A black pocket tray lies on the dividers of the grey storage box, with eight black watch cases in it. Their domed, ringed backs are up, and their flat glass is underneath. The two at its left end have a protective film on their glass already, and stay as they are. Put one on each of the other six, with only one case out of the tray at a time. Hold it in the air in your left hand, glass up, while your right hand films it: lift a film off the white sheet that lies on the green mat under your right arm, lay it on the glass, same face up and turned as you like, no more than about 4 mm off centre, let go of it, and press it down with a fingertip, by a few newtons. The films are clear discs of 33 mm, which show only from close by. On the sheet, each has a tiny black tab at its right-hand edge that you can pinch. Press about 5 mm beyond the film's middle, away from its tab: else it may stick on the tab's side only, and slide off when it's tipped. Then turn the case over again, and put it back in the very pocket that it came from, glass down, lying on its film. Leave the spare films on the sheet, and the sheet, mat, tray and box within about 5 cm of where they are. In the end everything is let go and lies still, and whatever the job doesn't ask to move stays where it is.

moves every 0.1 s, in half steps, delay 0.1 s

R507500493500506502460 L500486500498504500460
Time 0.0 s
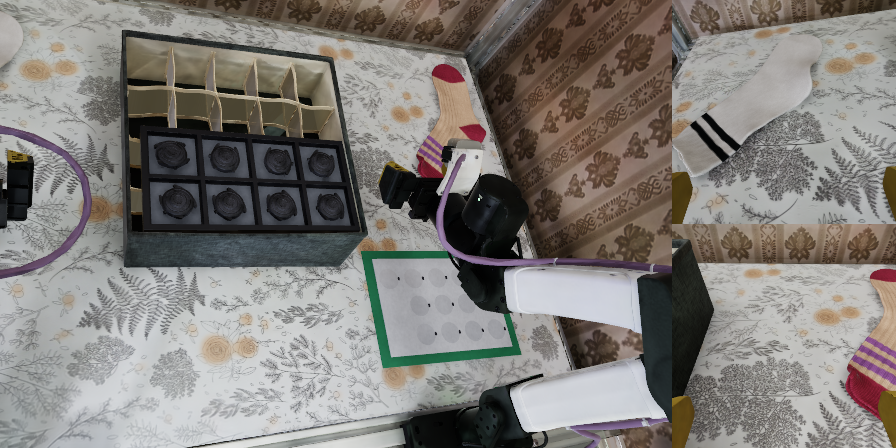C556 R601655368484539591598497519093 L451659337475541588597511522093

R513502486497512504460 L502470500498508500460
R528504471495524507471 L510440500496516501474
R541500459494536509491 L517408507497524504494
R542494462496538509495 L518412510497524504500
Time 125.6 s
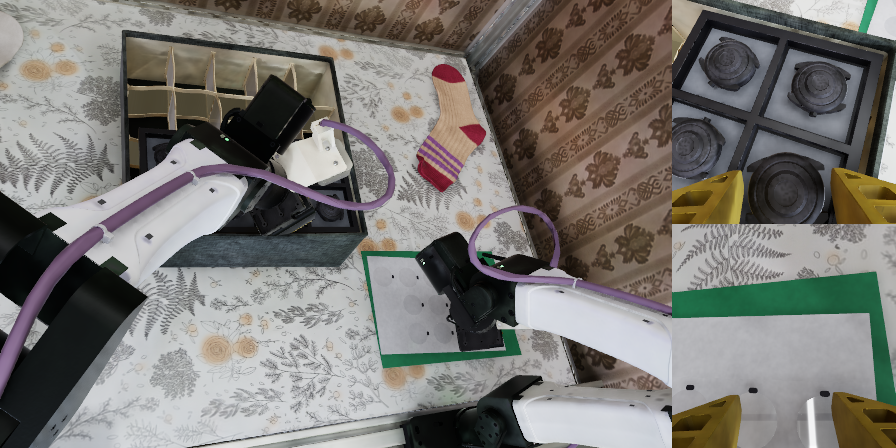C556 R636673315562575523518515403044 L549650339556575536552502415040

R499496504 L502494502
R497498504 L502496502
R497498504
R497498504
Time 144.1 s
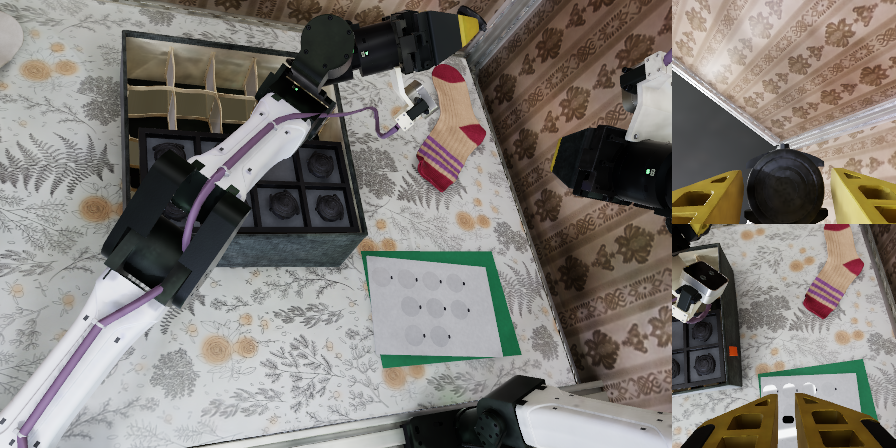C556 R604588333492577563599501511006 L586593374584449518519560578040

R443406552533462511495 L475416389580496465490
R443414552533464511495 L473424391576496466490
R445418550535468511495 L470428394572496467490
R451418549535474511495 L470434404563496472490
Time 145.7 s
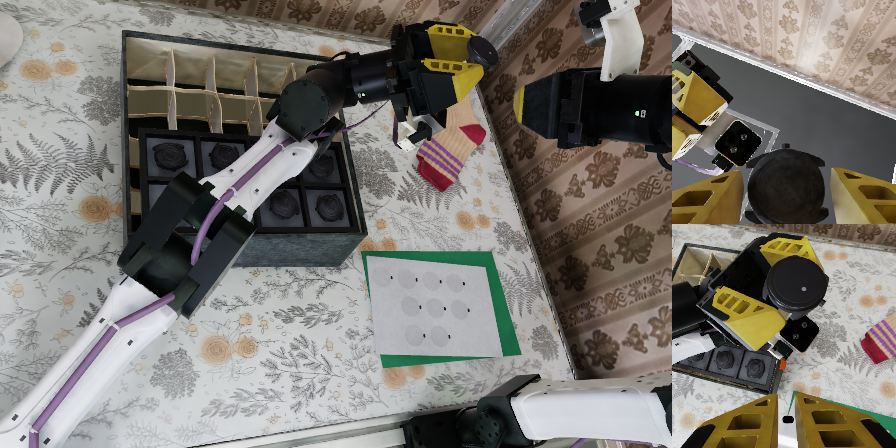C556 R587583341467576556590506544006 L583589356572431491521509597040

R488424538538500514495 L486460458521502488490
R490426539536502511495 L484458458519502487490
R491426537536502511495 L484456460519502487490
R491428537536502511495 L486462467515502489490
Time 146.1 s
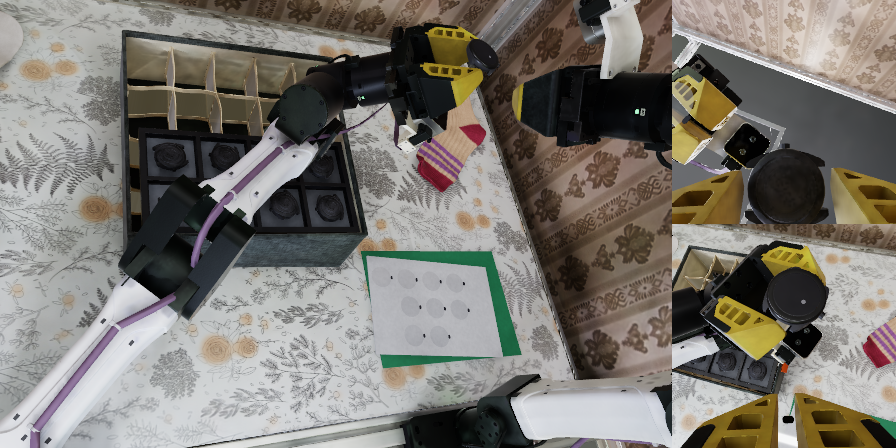C556 R587582341466575557589506545006 L582588354571431488521505598040

R493432535535504511495 L489464473510500492490
R494442529529504510495 L491468482507500493490
R497452524523504509495 L492474490
R500464518517504505495 L489466492505500495490
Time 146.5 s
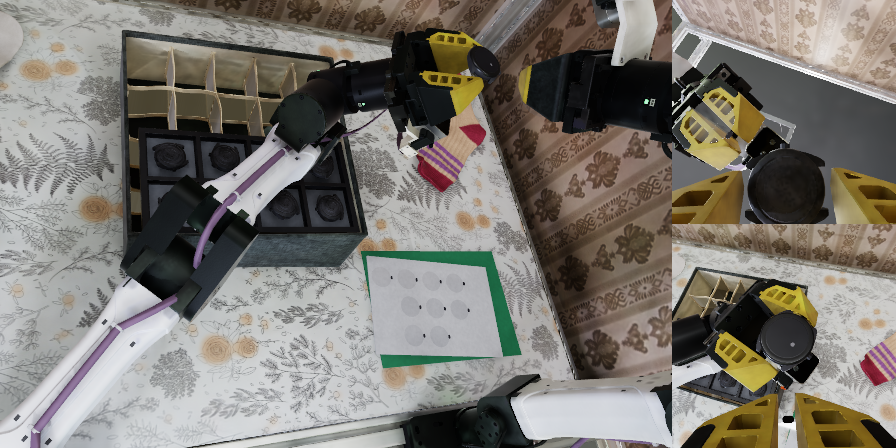C556 R586577344464568564589505545006 L582588351569429485522501597040

R500476512511502504495 L491470492
R499488506508502502495 L493474496
R500492502 L502500511493500503490
L505510515491500504490
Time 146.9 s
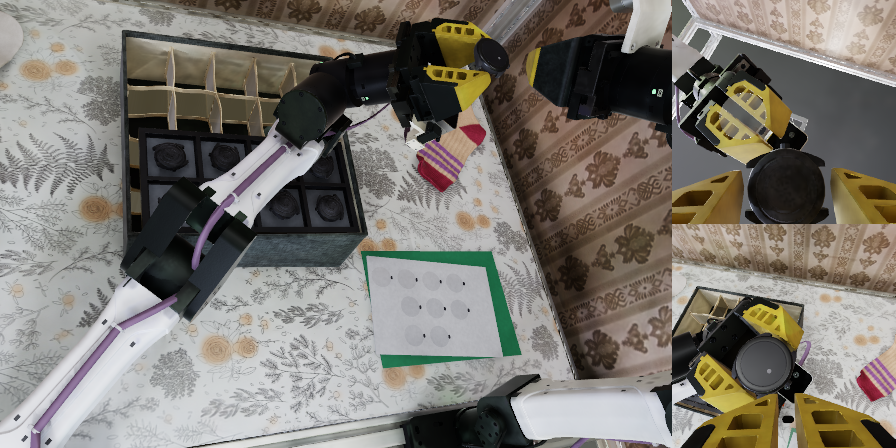C556 R586574346464564568589504545006 L580583349567428481522494597040

R503500496 L505510515491500504490
R501502494 L502502509
R501502494 L501500506
R501502496 L499498506
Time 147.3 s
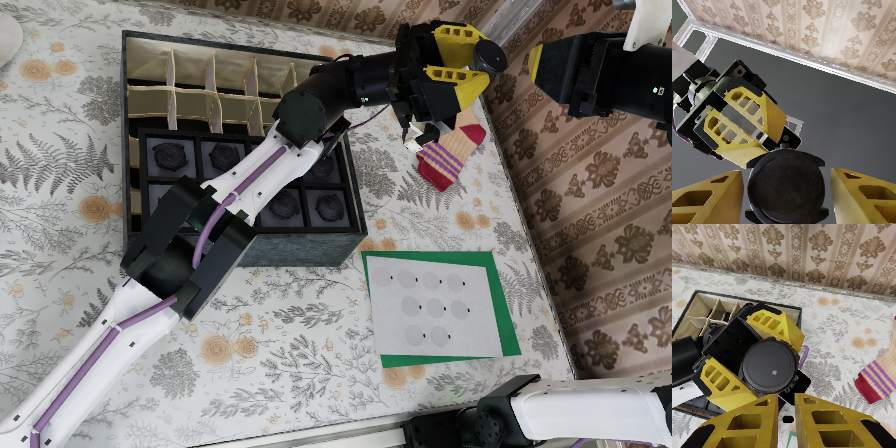C556 R586573346464563569590504544006 L581584350568429482522497597040

R500506498 L499498504
R500508500 L499498504
R500508500 L498496502
R498508500 L498496500
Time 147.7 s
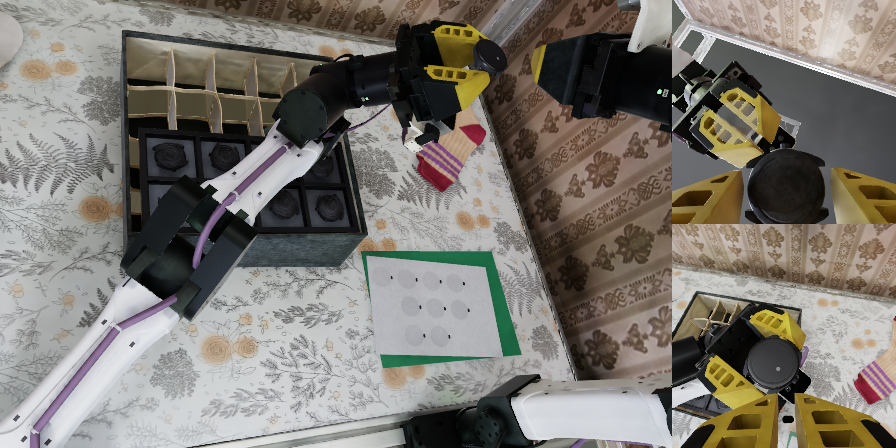C556 R586573345464563569590504544006 L581584350568429483522499597040

R498508500 L498496500
R500506500 L498498498
R500506500 L498500500
R498504500
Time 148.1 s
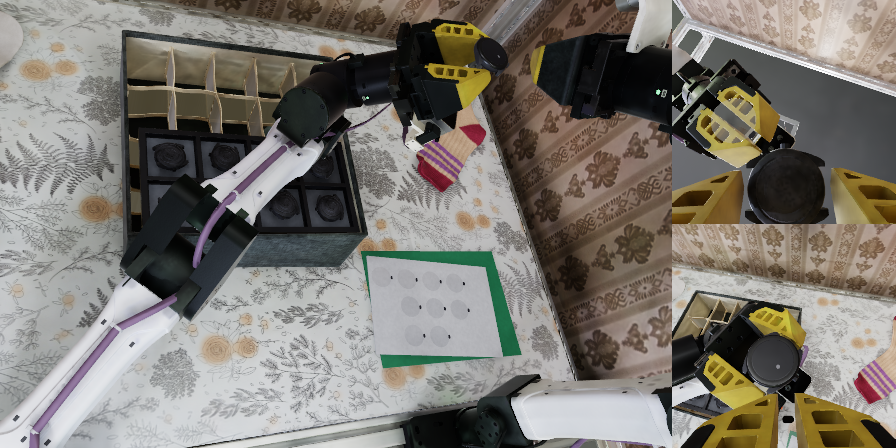C556 R586573345464563569590504544006 L581584350568429484522499597040

R498504500
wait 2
R486506520502496502495
R475508534504494503495
R466506546505494505495
R469502541507494504495 L500506500
R467506542505494503495 L502508502
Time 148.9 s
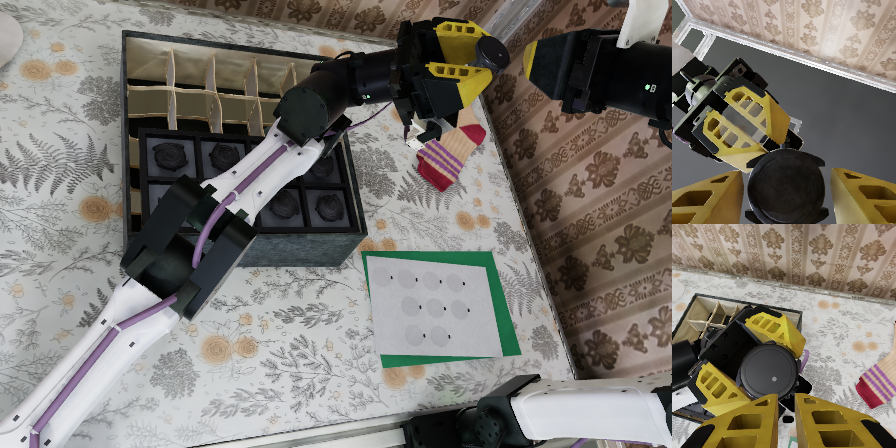C556 R585574348463562569590504544006 L581583350568428483522498597040

R470510539502492502495 L502508502
R468510536502492502495 L502508502
R471512535502492500495 L502508502
R474508529502492500495 L502508502
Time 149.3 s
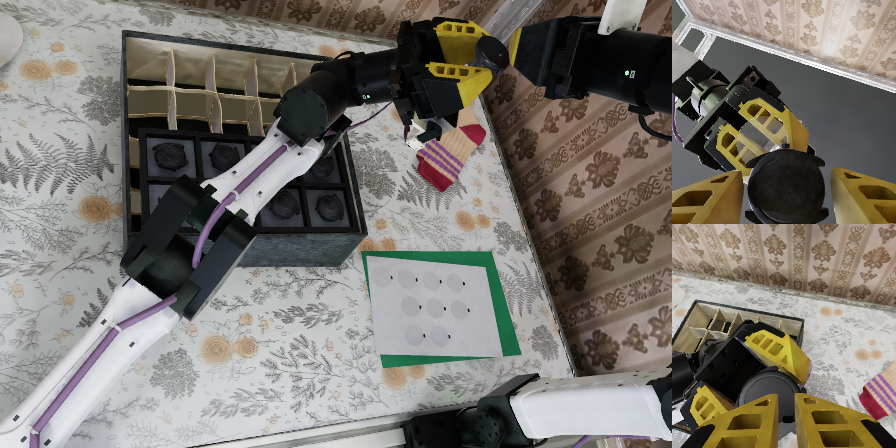C556 R582575353463561570589504545006 L581583350568428483522498597040

R474508527502492502495 L502506502
R474510529500492502495 L502508502
R472510529500492502495 L502506502
R477510524500492500495 L502506502
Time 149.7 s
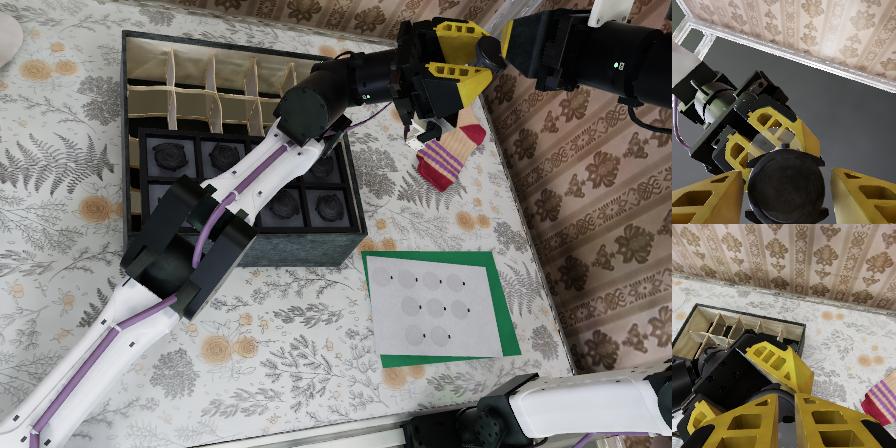C556 R580576355462561570589504546006 L581583350568428483522498597040

R480504518502494500495 L502504500
R485500513502494502495 L502504500
R485500513502494502495 L502504502
R485502511502494502495 L500504502
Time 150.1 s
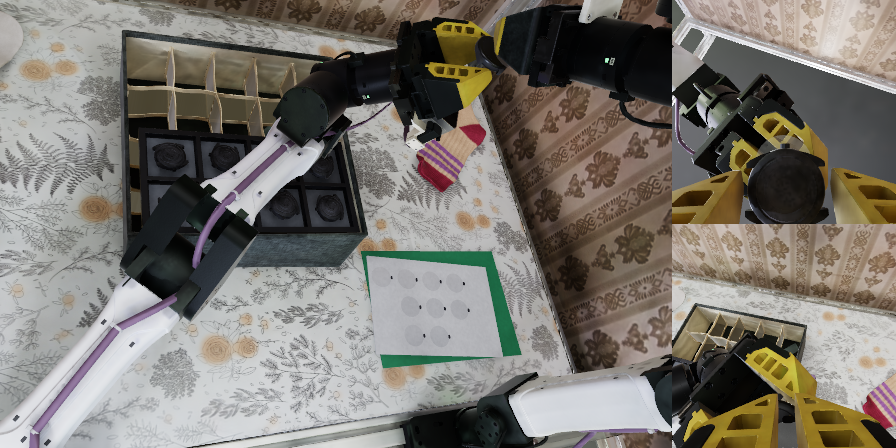C556 R580577356462561570589503546006 L581583350568428483522498597040

R485502511502494500495
R488504510 L502504500
R490506508 L502504500
R495504505
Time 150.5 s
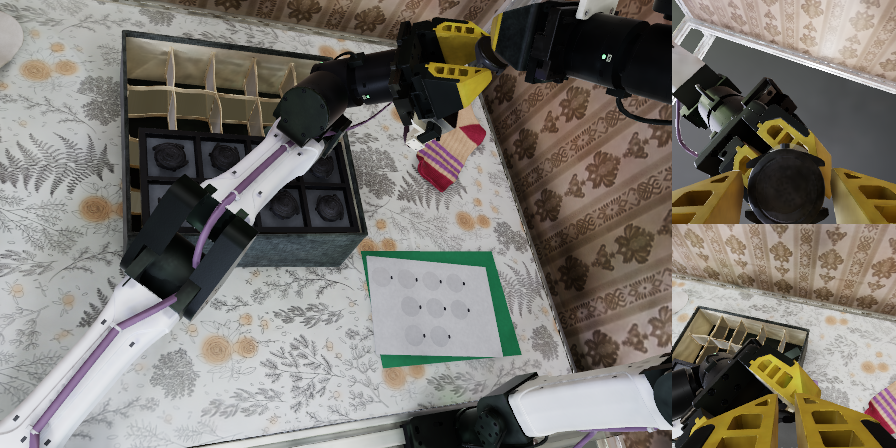C556 R578577357460560569588503548006 L581583350568428483522498597040

L500504502
hold
hold
hold
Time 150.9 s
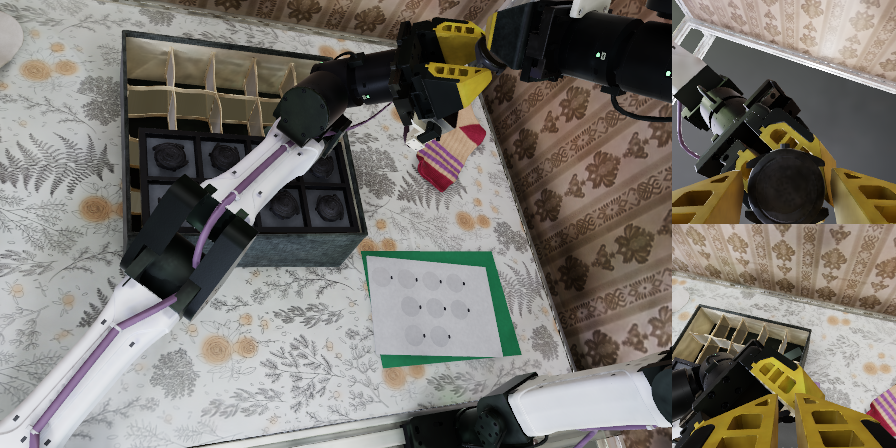C556 R578577357460560569587503548006 L581583350568428483522498597040

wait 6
R500500498
R498502500498502500495
hold
hold
R500502500498502500514
R500502500498502500511
R500502498498502500508
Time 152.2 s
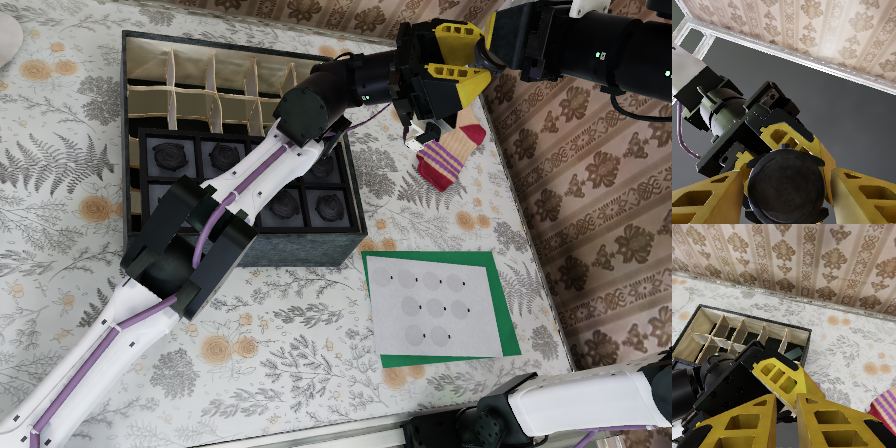C556 R577577357460560569587503549012 L581584350568428483522498597040

hold
hold
hold
R504492499502502502500
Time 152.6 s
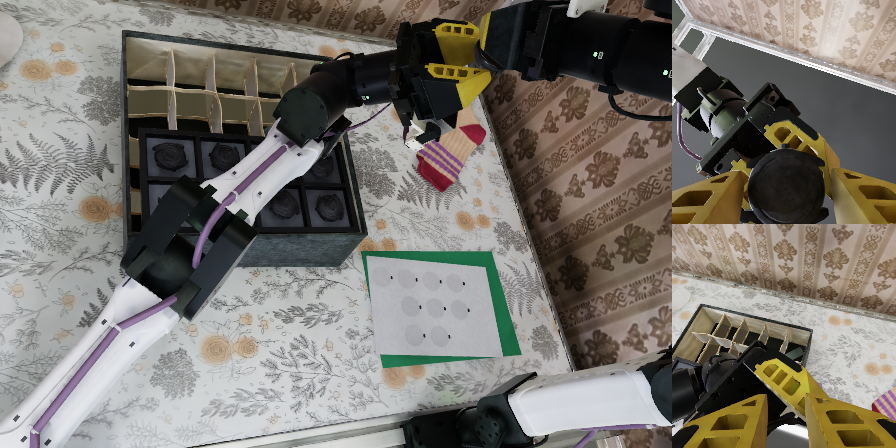C556 R577577357459560569587504549017 L581583350568428483522498597040

R504486501
R504480499504502503500
R504478499505502503500
R513492488502502502521
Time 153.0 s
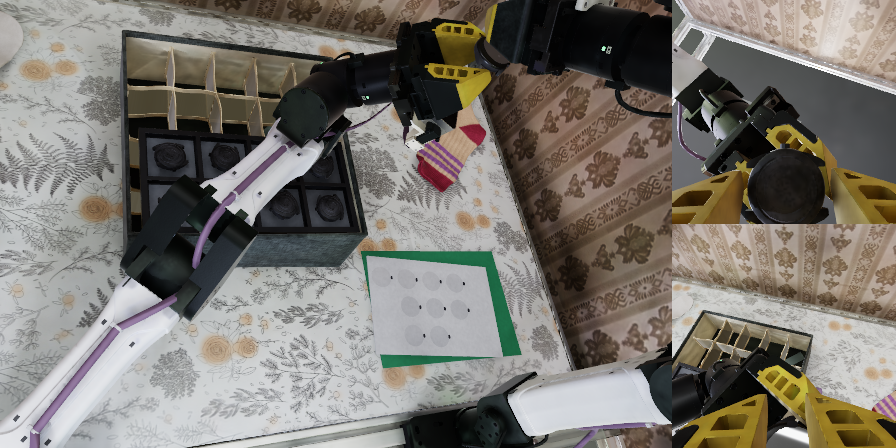C556 R577575358458558570587504549017 L581583350568428483522498597040

R516498481502502500521
R520498473502500500511
R522500472
R520500471500500500500
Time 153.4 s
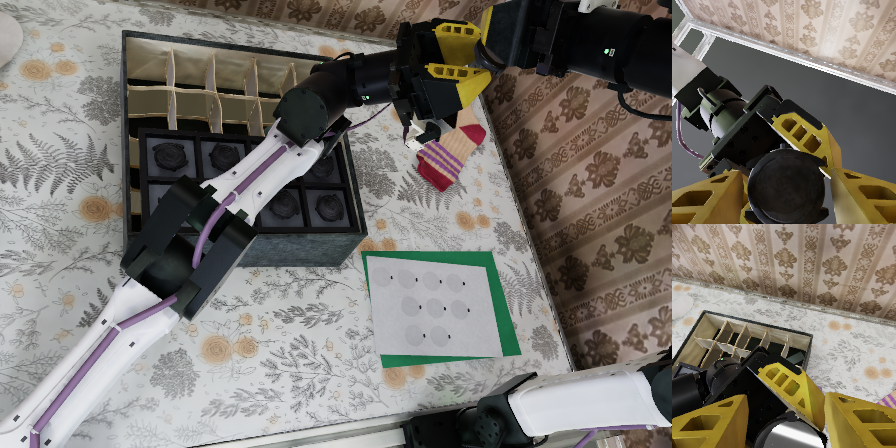C556 R578574356458558570587504549037 L581583350568428483522498597040

R517506475
R517514477
R517520475496500497500
R515514478
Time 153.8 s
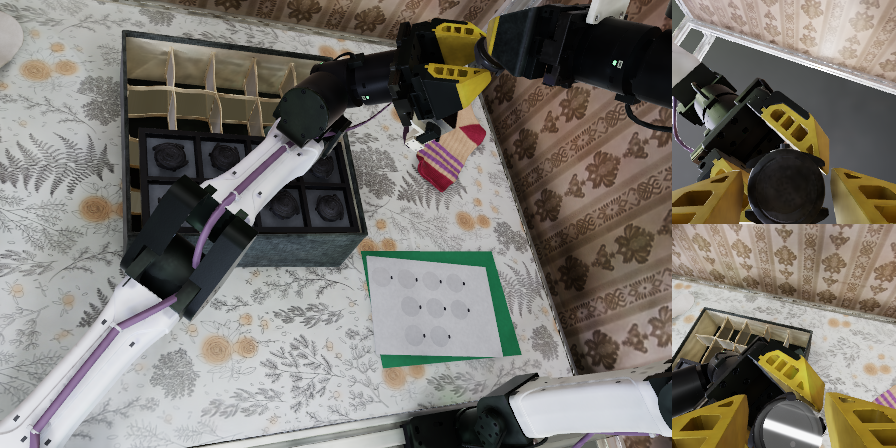C556 R579575354459559570587504549037 L581583350568428483522498597040

R512506482
R513504486
R513502488
R511502488
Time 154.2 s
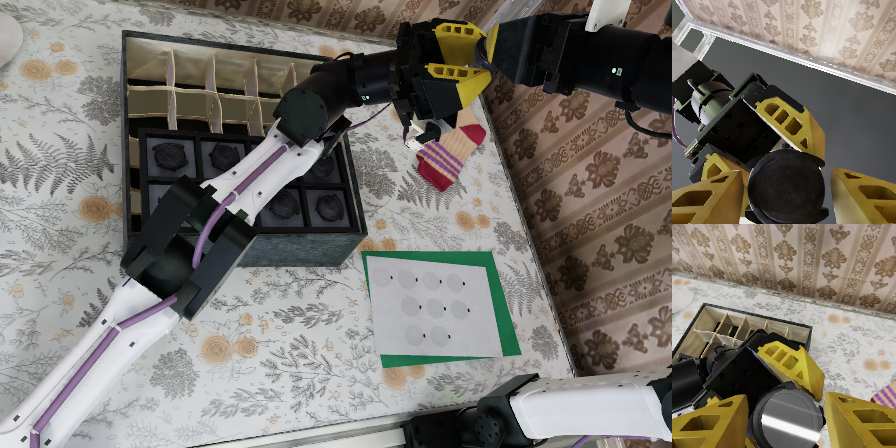C556 R579576353459559569587504549037 L581583350568428483522498597040

R509502487
R508500489
R505498493
hold
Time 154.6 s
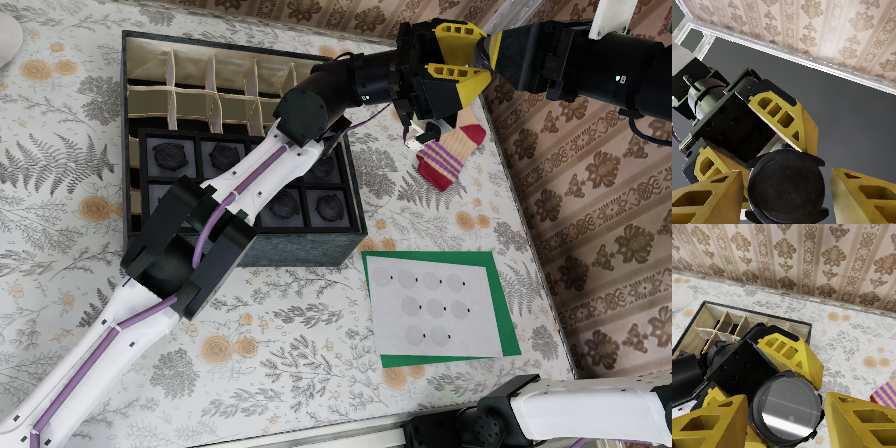C556 R580576351459559569587504549037 L581583350568428483522498597040

hold
R499502504
R499502504
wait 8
R494496511
R488494520
R488494520
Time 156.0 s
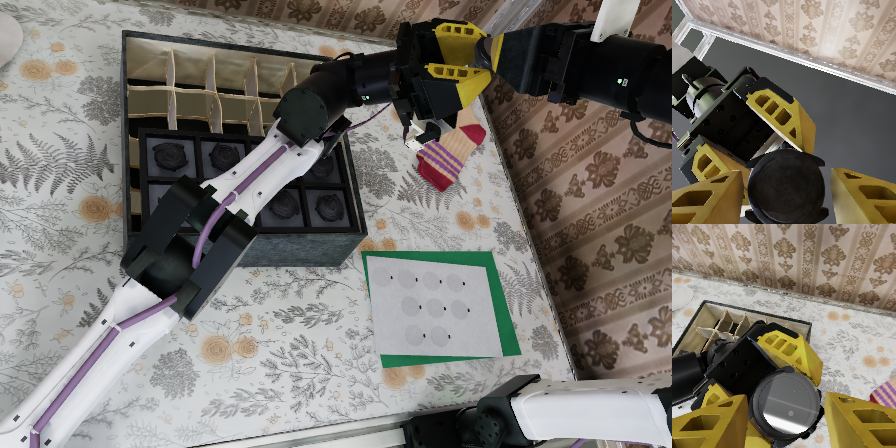C556 R580577352459560569587504548037 L581583350568428483522498597040

R484490521
R484484519
R485480515
R485486515504498503491
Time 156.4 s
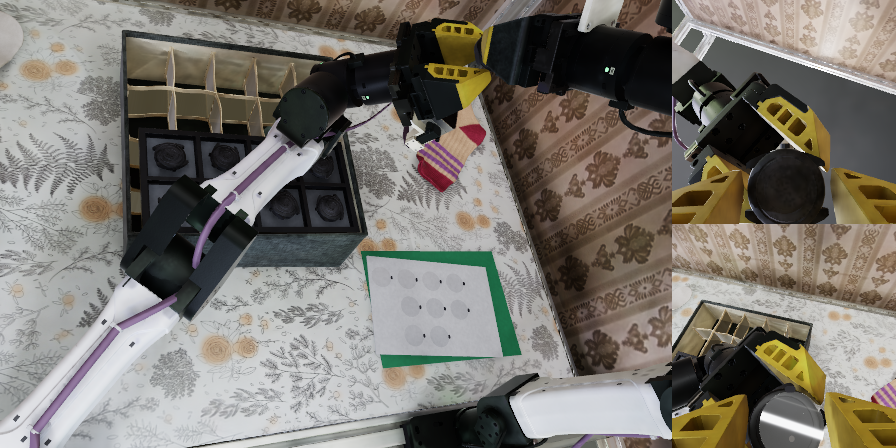C556 R579577354459560569587504548037 L581583350568428483522498597040

R487492514502498500491
R487494514502498500495
R487494512500498500500
R488494508
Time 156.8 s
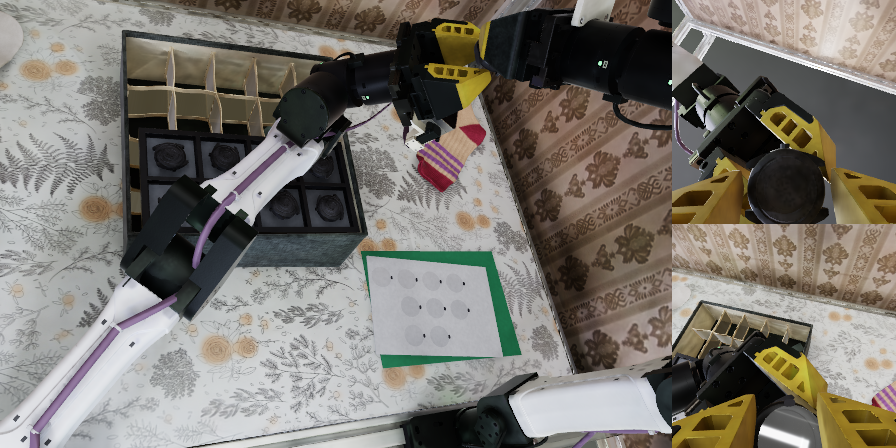C556 R578578356460561568587504548029 L581583350568428483522498597040

R491494504
R491494502
R491494502
R491494502
R493494503
R491494502
R493494503
R495494503
R495494503
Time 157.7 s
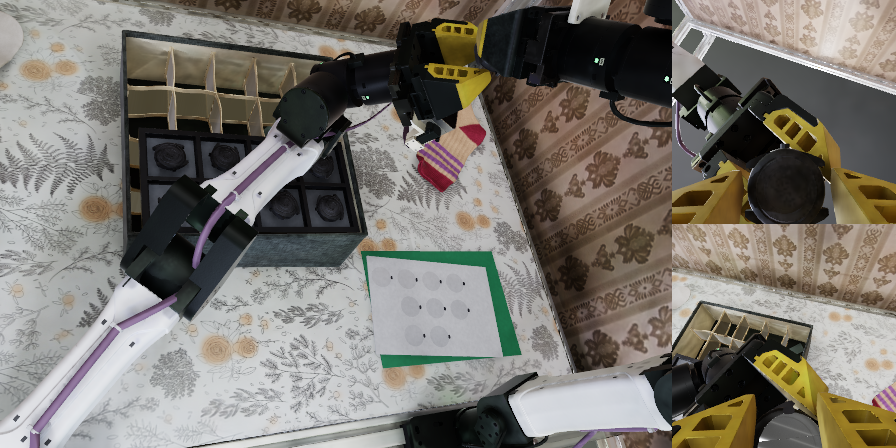C556 R578578356460561568587504548029 L581583350568428483522498597040

R498494502
R498494500
R498496500
hold
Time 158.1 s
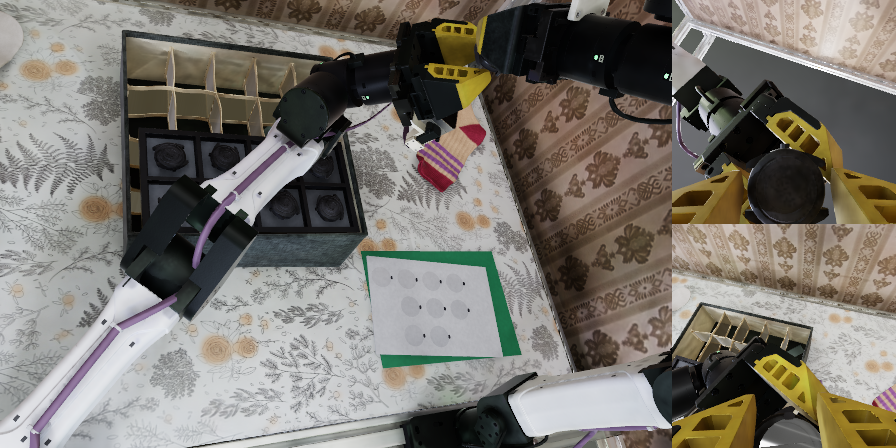C556 R577578357459561568587504549029 L581583350568428483522498597040

hold
hold
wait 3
R500500500500500500471
R500500500500500500471
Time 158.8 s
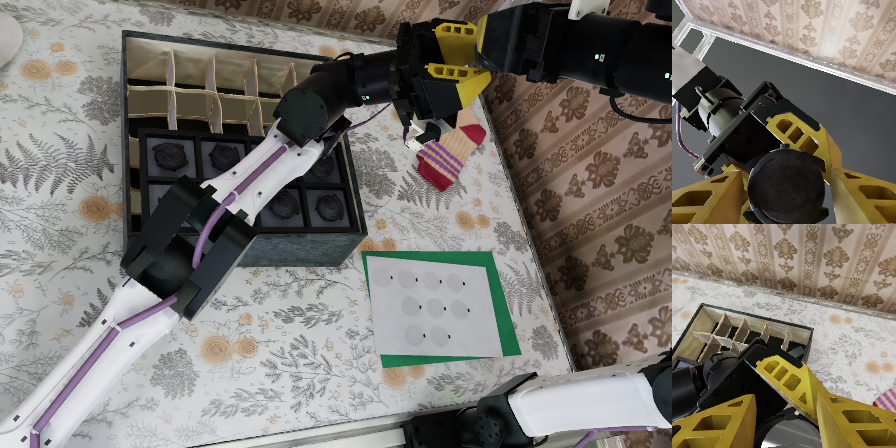C556 R577578357459561568587504549019 L581583350568428483522498597040

R500500498500500500490
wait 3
R500500498
R500496498
R499496496
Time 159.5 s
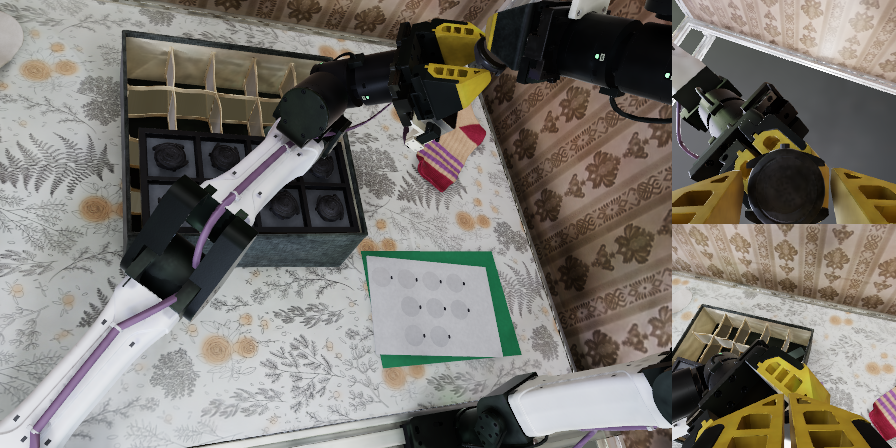C556 R577577357459560569587504549000 L581584350568429483522498597040

R497496495500498500500
R499502496
R501504496
R503504496
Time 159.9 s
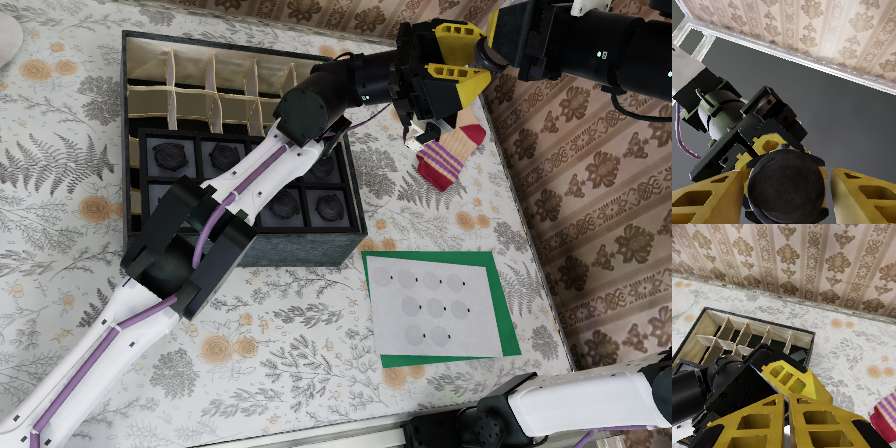C556 R576576357458559569587504550000 L581584350568429483522498597040

R503504496
R503504496
R503504496
R503504496
R502504498
R503504496
R502504498
R502504498
R502502498
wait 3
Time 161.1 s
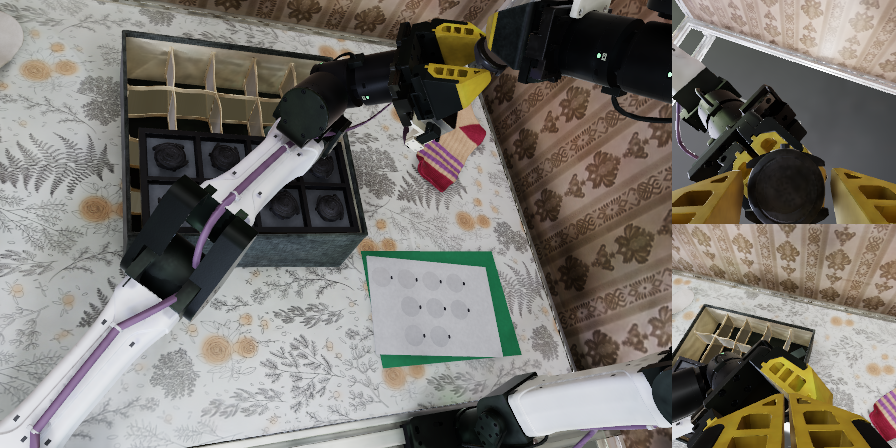C556 R577577356458560568587504550000 L581584350568429483522498597040

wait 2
R500500500500502500525
R502500500500502500525
R502504500500502500517
R500506500
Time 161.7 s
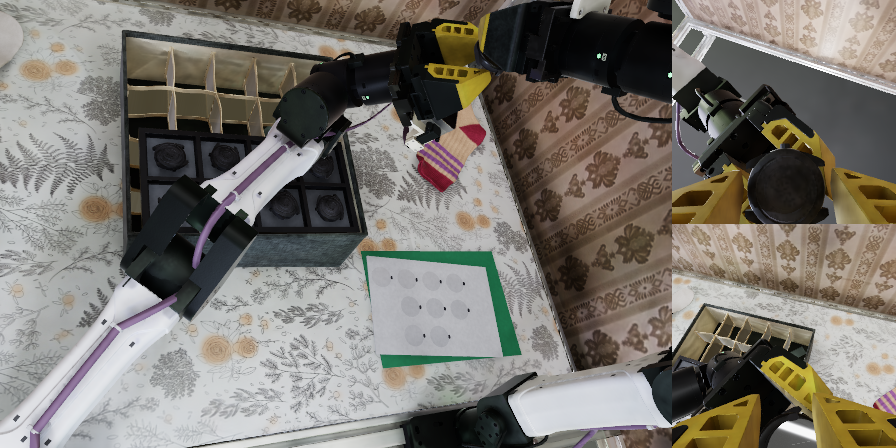C556 R577577356459560568587504550024 L581584350568429483522498597040

R500510500498500500500
R500512500
R500514500
R500514500496500499500
R500514500
R500514500
R500514500
R500514500
R500514500
R500510500
hold
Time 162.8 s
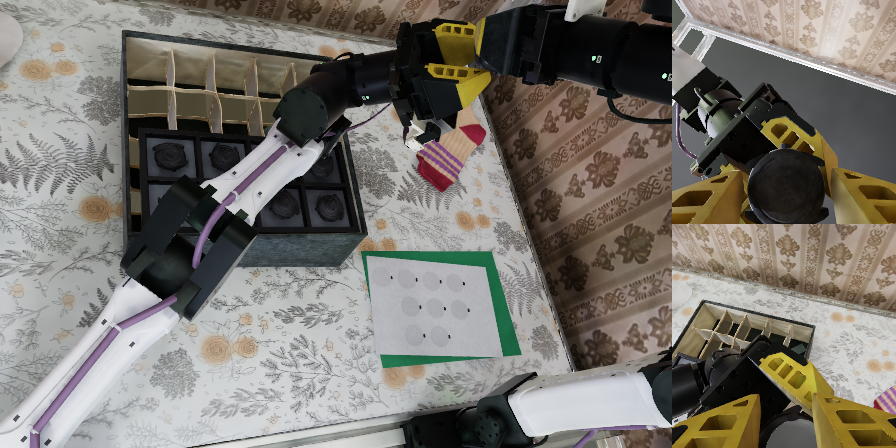C556 R577578356459562567587504549024 L581584350568429483522498597040

hold
hold
hold
hold
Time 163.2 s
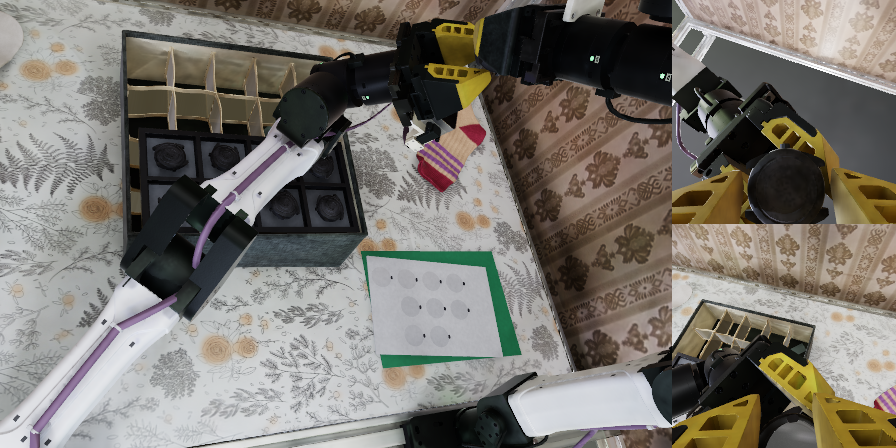C556 R576579356459562567587504549024 L581584350568429483522498597040

hold
R500498498
R500496498
R500496498
R500496498
R500496498500500500476
R500496498500500500476
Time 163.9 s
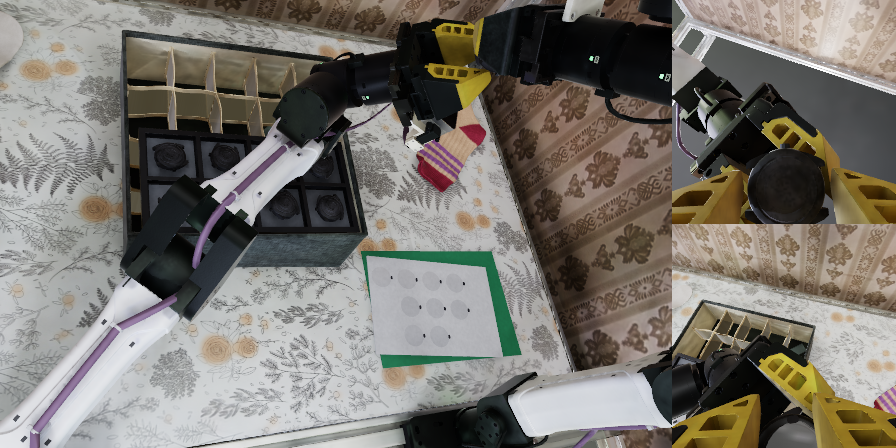C556 R576579357459561567587504549017 L581584350568429483522498597040

R501498496500500500491
R501498496500500500495
R501498496500500500495
R500498498500500500495
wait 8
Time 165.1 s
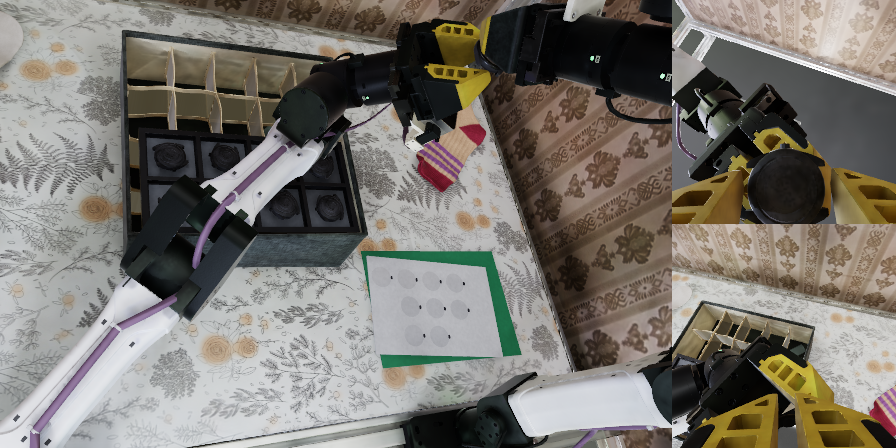C556 R577578357459561568587504549006 L581584350568429483523498597040

hold
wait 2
R500496500
R500492502
R499492506502502502495
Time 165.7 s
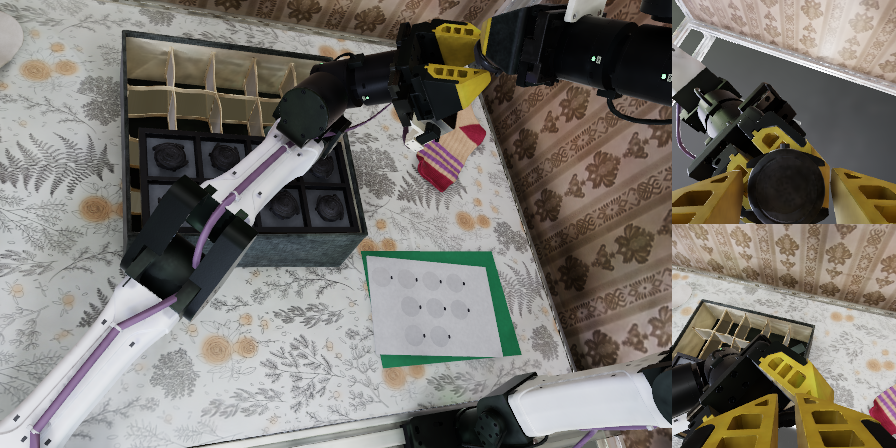C556 R577578356459562567587504549006 L581584350568429483523498597040

R496490509
R493496513
R493494513
R493496513
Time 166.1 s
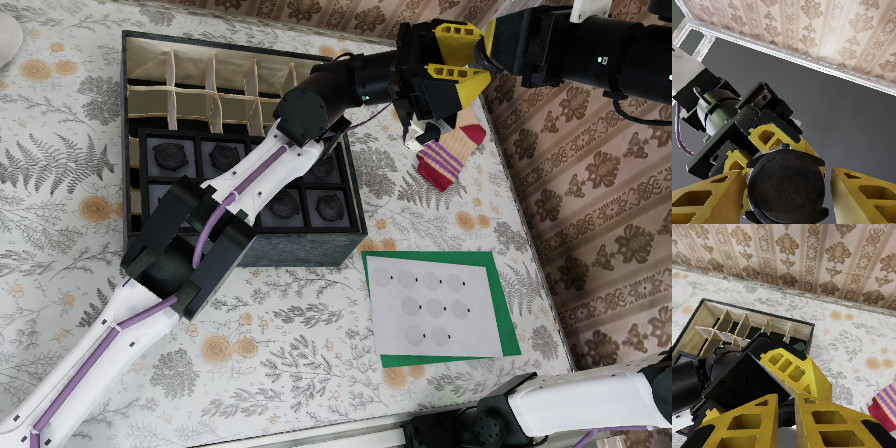C556 R577577355459562567587504549006 L581584350568429483522498597040

R493496513
R493498515
R493498515
R493498515
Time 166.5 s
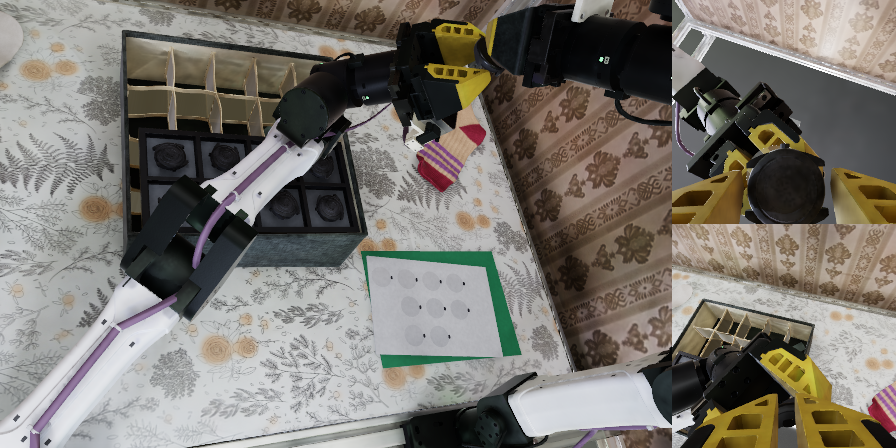C556 R577577355459562567587504549006 L581584350568429483522499597040

R493500513
R496496511
R496492507
R497492505
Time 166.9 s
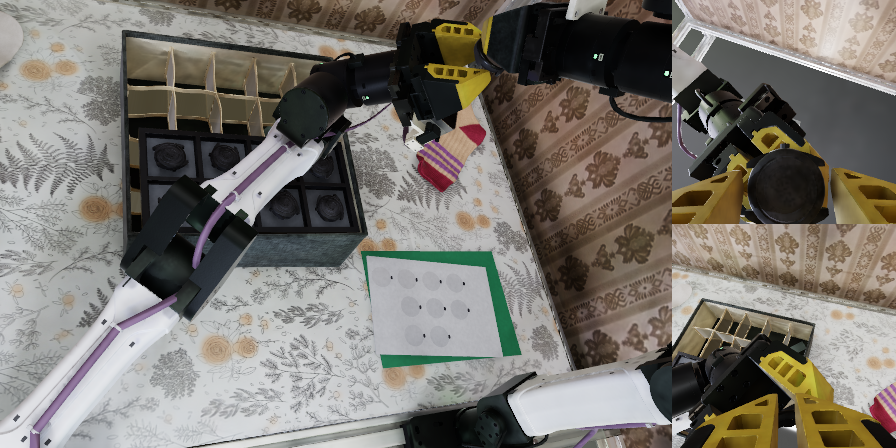C556 R577578356459562567587504549006 L581584350568429483522499597040

R497494505
R499496504
hold
hold
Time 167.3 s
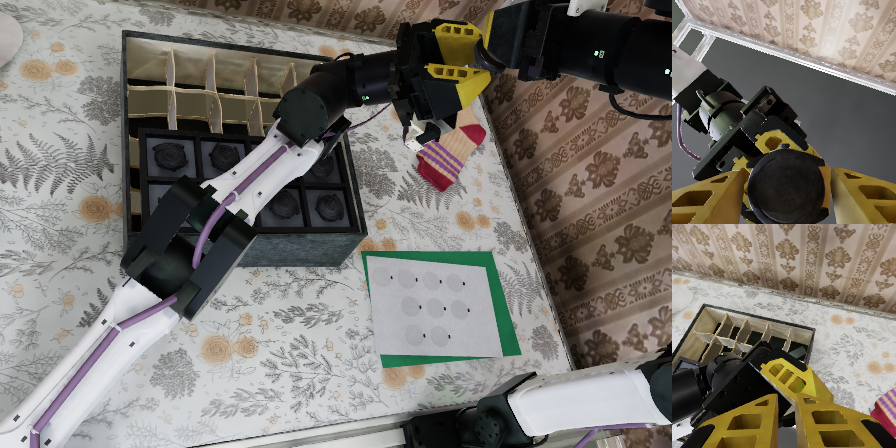C556 R576577357459561568587504549006 L581584350568429483522499597040

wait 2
R500504500
R500506500
R500506500
R500506500
R500508498498498498514
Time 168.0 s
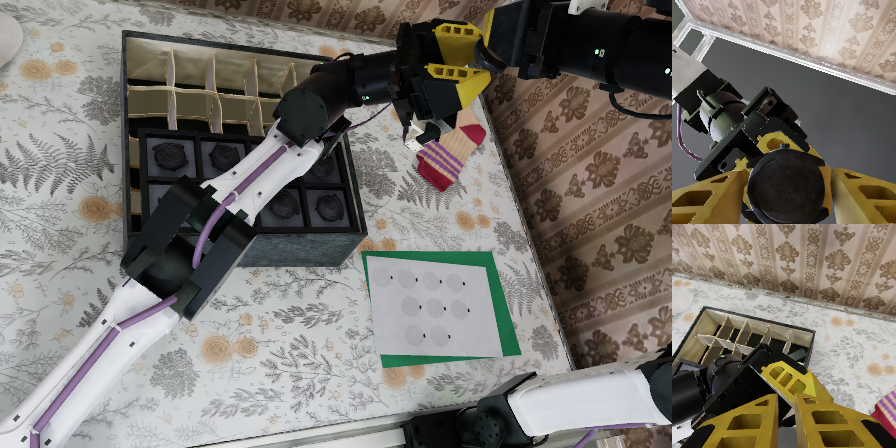C556 R576577357459560568587504549006 L581584350568429483522499597040

R500508498498500498511
R500508498498500498508
R500508498
R500508498
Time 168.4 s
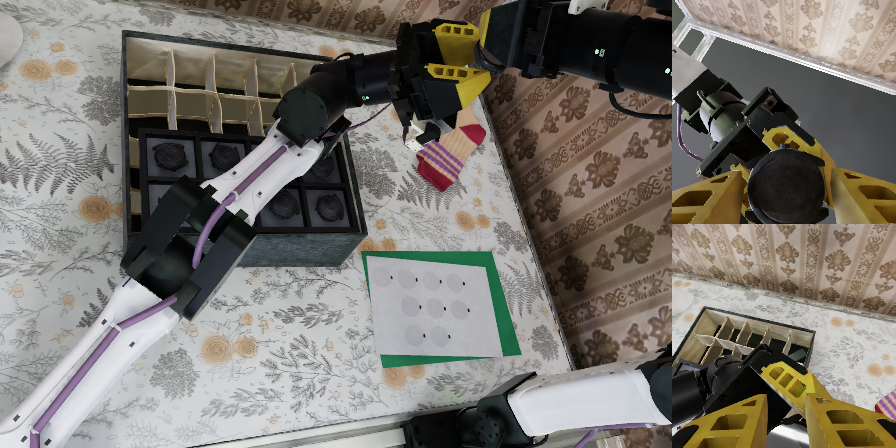C556 R576577357459560568587504549017 L581584350568429483522499597040

R500508498
R500494498502500500500
R500482498504500501500
R502474498507500504500
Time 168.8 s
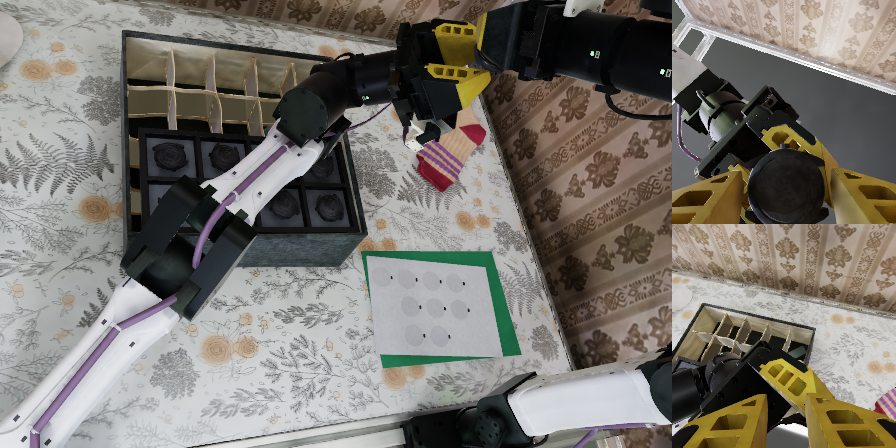C556 R576578357459561568587504549017 L581584350568429483522499597040

R503468496507500504500
R511470488507500504520
R516470479507500504520
R520474473507500504511
